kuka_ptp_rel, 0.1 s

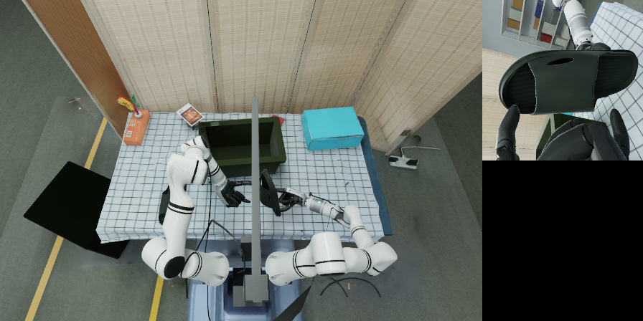R joints 2 -99 64 -70 -35 -52 -28, 275 -134 145, -30 90 32, 85 40 -35, 86, tips -28 78 135, -38 147 143, -34 80 86, -46 80 70, -60 81 55. L joints -121 -74 51 -72 -46 -78 -58, 283 -21 251, 31 -92 -23, -34 12 -93, 102, tips 38 66 139, 46 158 140, 45 79 82, 56 80 65, 68 77 50. Camera -99 15 1277, 46 0 -89, -1 -100 -1

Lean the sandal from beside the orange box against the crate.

R: GRIP(40.9)
L: PTP_REL {A1 0.15, A2 -0.33, A3 -0.16, A4 0.88, A5 0.05, A6 -0.85, A7 -1.17}
